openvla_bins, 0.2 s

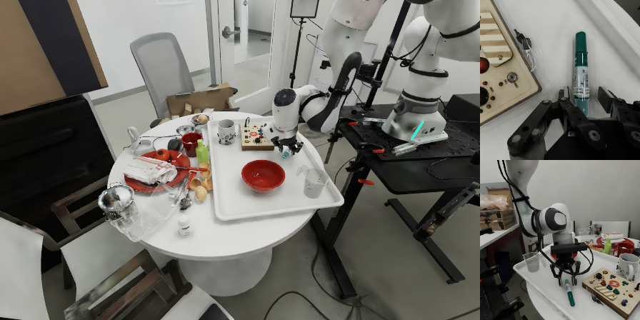R 209 -37 1013, 21 47 86, 88 30 -37, 43. Camera 636, 0 -78 -63

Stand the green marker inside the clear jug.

128 128 128 128 128 128 9
